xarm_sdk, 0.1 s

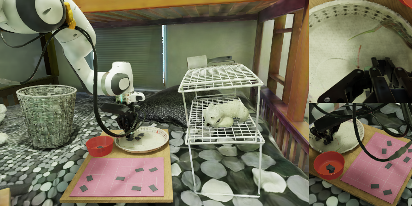R 589 330 53, 2 -2 -100, -42 91 -2, 18. Camera 225 -512 488, 50 82 -29, 85 -53 -4
arm.set_servo_cartesian([589.1, 330.4, 52.5, -178.6, 0.4, -155.2])
arm.set_gripper_position(170)

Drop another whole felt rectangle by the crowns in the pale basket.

arm.set_servo_cartesian([590.0, 340.7, 48.8, -180.0, -0.4, -154.3])
arm.set_gripper_position(1)
